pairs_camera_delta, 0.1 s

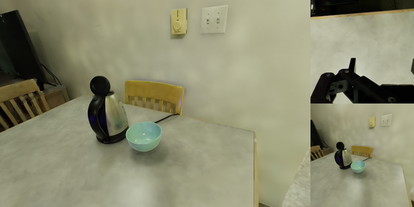R -570 -25 457, -26 87 41, -79 -44 43, 87. Camera 460, -8 -89 -45

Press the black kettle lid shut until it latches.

position x=+11 y=-3 z=+3 rotation rx=+0.8 ry=-0.4 rz=-1.2 grip=-39
